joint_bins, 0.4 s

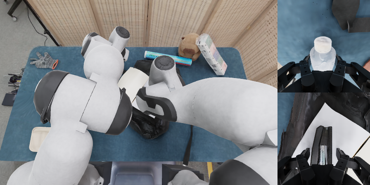R joints 14 8 8 -144 -2 152 154, 433 -76 82, 0 1 -100, -7 100 1, 65. L joints -37 45 31 -103 5 141 35, 649 231 29, 5 43 -90, -99 12 0, 55. Camera 148 -8 853, 36 2 -93, 6 -100 0

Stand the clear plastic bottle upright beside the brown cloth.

130 100 130 130 136 99 124 224 124 116 132 123 131 121 130 32
